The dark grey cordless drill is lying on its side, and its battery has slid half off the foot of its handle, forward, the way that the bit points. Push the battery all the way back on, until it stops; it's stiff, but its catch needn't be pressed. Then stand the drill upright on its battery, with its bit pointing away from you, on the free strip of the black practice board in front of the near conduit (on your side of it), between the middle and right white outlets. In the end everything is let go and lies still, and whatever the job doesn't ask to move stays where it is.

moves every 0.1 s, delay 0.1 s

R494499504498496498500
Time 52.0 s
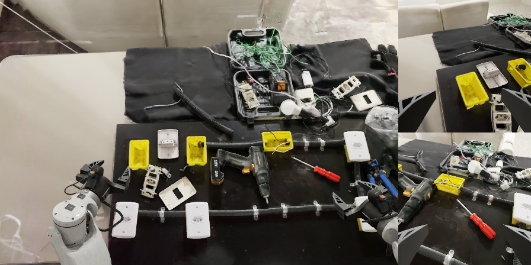C564 R613766331468557576592499539089e629701209 L435763351523555580596499473090e450760233

R487499507495493495500
R478497513494490493500
R470497516493488493500
R467498518493488493500
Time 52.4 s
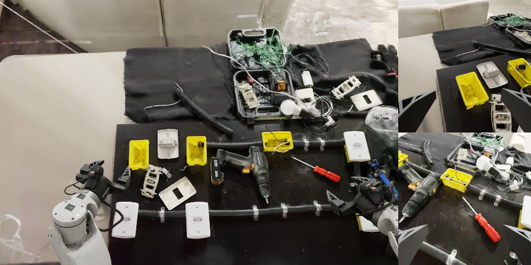C564 R605766335465566566586495550089e632699217 L435763351523555580596499473090e450760233

R467498519494489493500
R475498516496491495500
R475499516497492496500
R473502517495492495500
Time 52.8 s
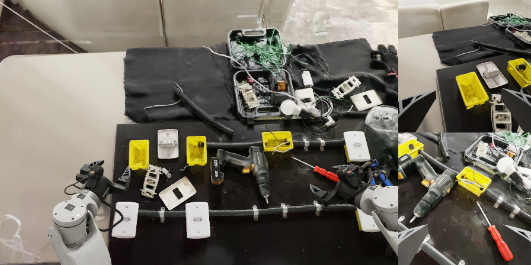C564 R595766340463573557579493561089e635696230 L435763351523555580596499473090e450760233

R471502516495492495500
R472503517496492495500
R471505517495492495500
R470506517495492495500
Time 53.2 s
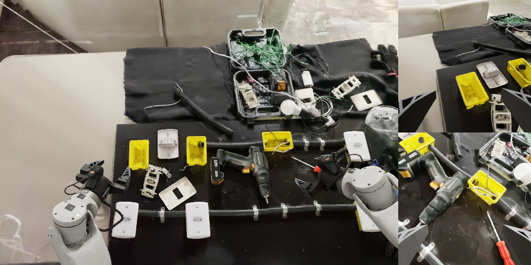C564 R583767347462579548571492570089e634692246 L435763351523555580596499473090e450760233

R470508518495491494500
R470510517494491494500
R470511516494492495500
R470512517495492495500
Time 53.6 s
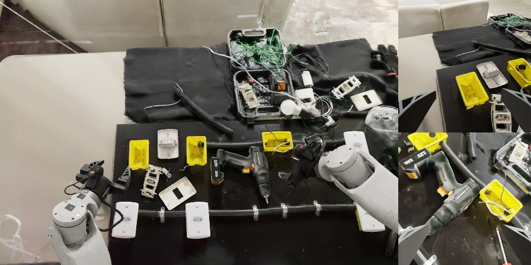C564 R571770354464585538562492578089e629688264 L435763351523555580596499473090e450760233

R470512517495491494500
R471512516495492494500
R472513517495492495500
R471515516494491495500
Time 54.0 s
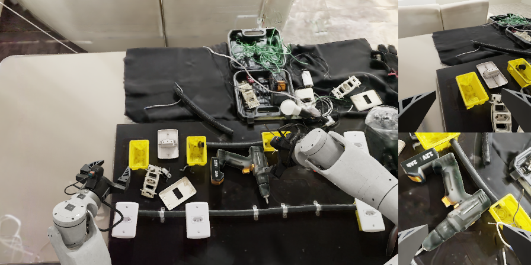C564 R557775361467591526550494586089e617686283 L435763351523555580596499473090e450760233

R475513515495492494500
R477513513495492494500
R481513512495493495500
R483512510496494496500
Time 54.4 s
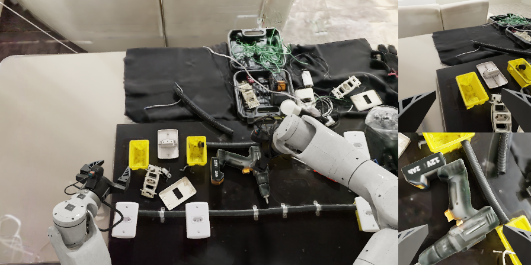C564 R548779366471594516541497591089e605686294 L435763351523555580596499473090e450760233

R488510508497495496500
R490508506497495496500
R492507505498496497500
R494506504498496498500
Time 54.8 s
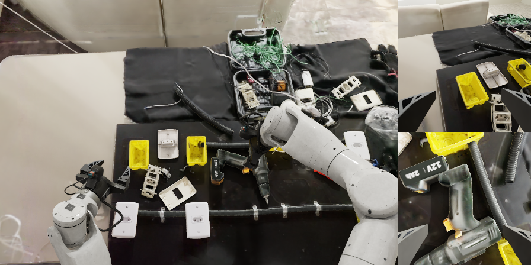C564 R543782369475596510534499594089e594687301 L435763351523555580596499473090e450760233

R496506503498497498500
R496505503498498498500
R496504501498498498500
R496504502499498498500
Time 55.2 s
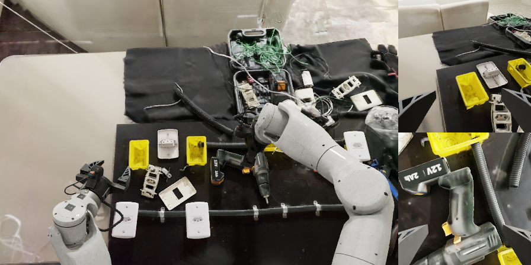C564 R541784370477597507530501595089e588688303 L435763351523555580596499473090e450760233

R496505502499497498500
R497504501499498498500
R499503501
hold
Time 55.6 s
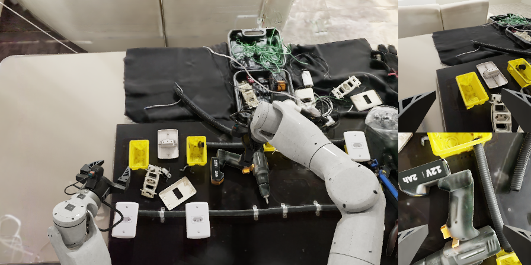C564 R539785371479598505528501596089e585689304 L435763351523555580596499473090e450760233

R501502499
hold
hold
R502516497499499500495
R503530495499499500495
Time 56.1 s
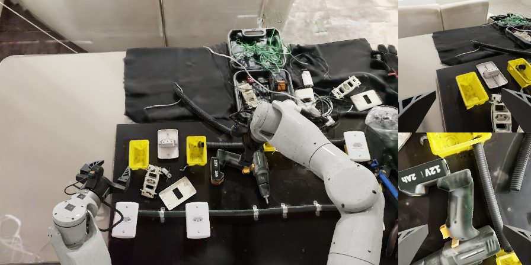C564 R539786371479598505527501596088e584690305 L435763351523555580596499473090e450760233

R504534494
R500529498
R497524501
R496520502
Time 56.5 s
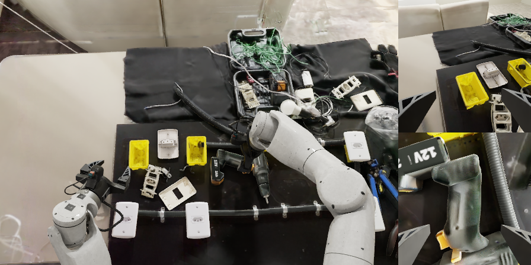C564 R540799369479598504527502596085e582697305 L435763351523555580596499473090e450760233

R497516502
R497512502
R498506502
R499505502
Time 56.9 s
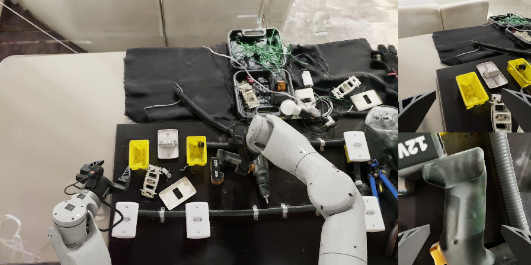C564 R539805369480598504527502596085e578701305 L435763351523555580596499473090e450760233

R499506501
R498507500
R498506501
R499505502
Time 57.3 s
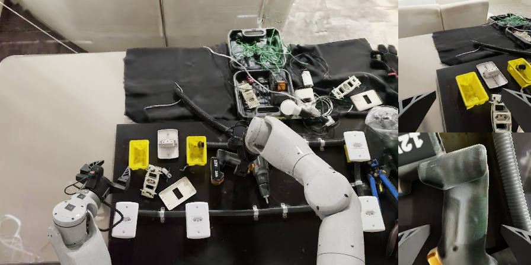C564 R538807369480598504527502596085e577703305 L435763351523555580596499473090e450760233

R499505502
R498505501
R498503500
R499501501501499500460
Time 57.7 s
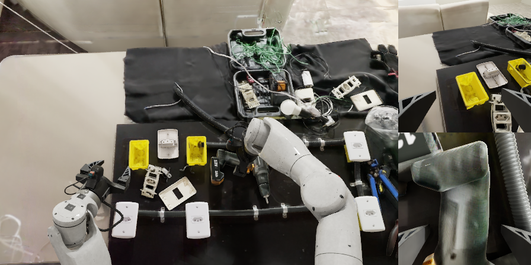C564 R538809370480598504527502596085e575705305 L435763351523555580596499473090e450760233

R500500501501499500460
R500500500500500501460
R500499500500500501460
R500500500500500500460
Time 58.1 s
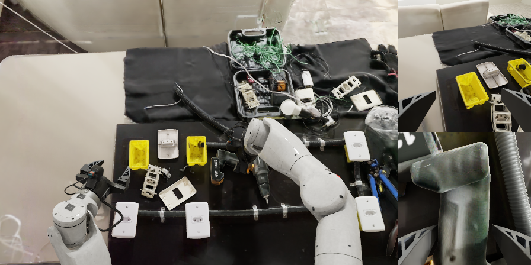C564 R538809370480598504526501597064e576705305 L435763351523555580596499473090e450760233

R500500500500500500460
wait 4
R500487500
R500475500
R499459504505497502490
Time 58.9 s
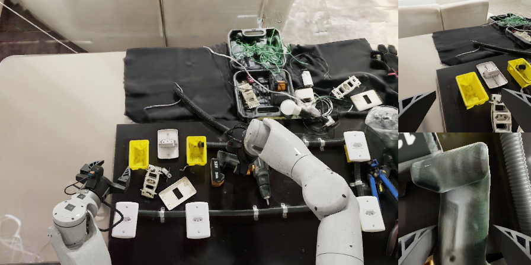C564 R538806368480598503526503597064e579701305 L435763351523555580596499473090e450760233

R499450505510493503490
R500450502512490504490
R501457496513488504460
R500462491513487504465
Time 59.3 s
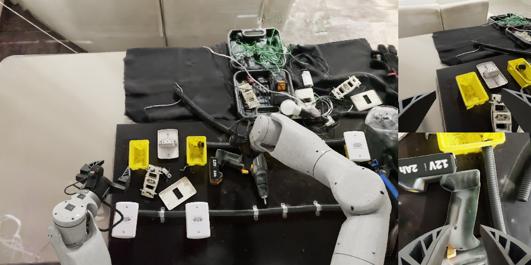C564 R537787369473595515513488598021e591689302 L435763351523555580596499473090e450760233

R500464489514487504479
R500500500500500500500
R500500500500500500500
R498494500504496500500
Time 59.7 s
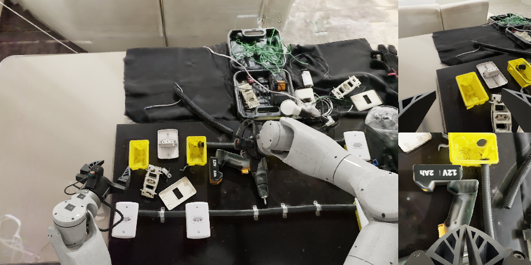C564 R538781367470593521505480598000e599684298 L435763351523555580596499473090e450760233

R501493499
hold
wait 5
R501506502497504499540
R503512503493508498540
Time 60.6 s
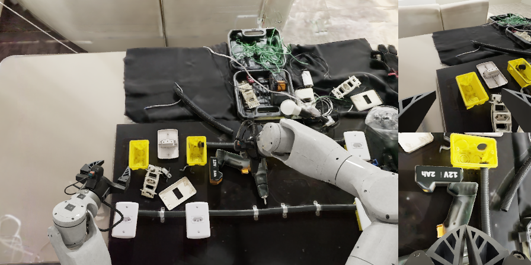C564 R538780367470593521505479598011e598684298 L435763351523555580596499473090e450760233

R503515503491509498540
R502514503492509498540
R502514504492509498540
R502515503491509498525
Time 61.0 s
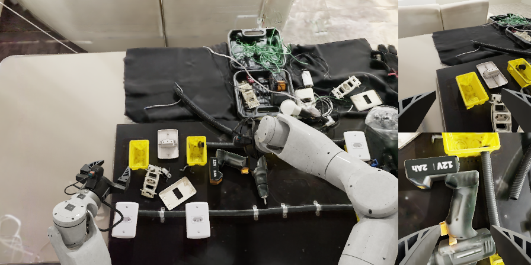C564 R540786368475596514516490598068e593687301 L435763351523555580596499473090e450760233

R502515504492509498509
R502515504492509498500
R498521503495505499500
R494527503
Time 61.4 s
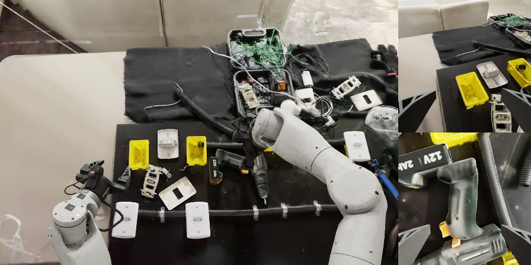C564 R541792369479598506528500596084e586692304 L435763351523555580596499473090e450760233

R493529500
R494524501
R495519501
R495515501
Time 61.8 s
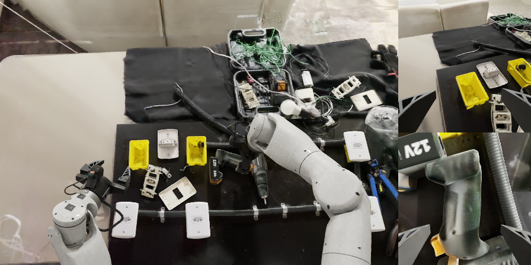C564 R539802370479598505528501596084e580699305 L435763351523555580596499473090e450760233

R496511501
R496509500
R497508500
R497507500
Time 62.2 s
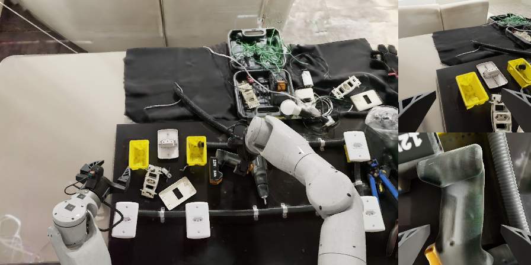C564 R538806370480598505528501596084e578702305 L435763351523555580596499473090e450760233

R497506501
R497506500
R497507499
R497507500
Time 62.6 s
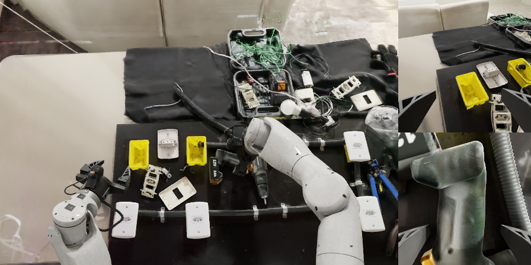C564 R538808370480598505528501596084e576704305 L435763351523555580596499473090e450760233

R497504500
R498502499500501500460
R498501499500501500460
R498501499500500500460
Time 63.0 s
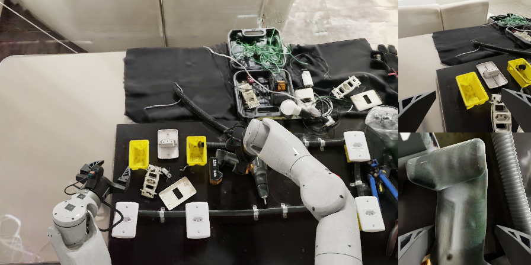C564 R537810370480598505528501596067e575705305 L435763351523555580596499473090e450760233

R499500501500500500460
R499500500500500500460
R499500500500500500460
hold
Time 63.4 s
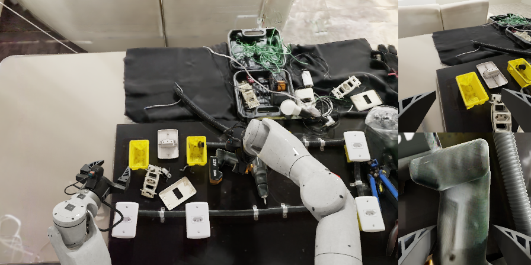C564 R537810370480598505529501596064e576705305 L435763351523555580596499473090e450760233

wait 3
R498498498
R497496495
R498493490
R499490489
R500491496
